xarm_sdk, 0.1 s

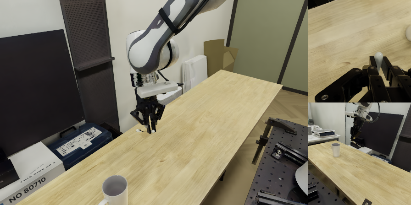R 527 71 230, -29 16 -94, 43 90 3, 13. Camera 174 546 707, 50 -69 -52, -81 -58 0
arm.set_servo_cartesian([526.8, 71.3, 230.0, 178.4, -19.3, 155.2])
arm.set_gripper_position(127)

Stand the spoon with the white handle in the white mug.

arm.set_servo_cartesian([521.9, 112.2, 253.4, 179.9, -24.8, 150.8])
arm.set_gripper_position(2)
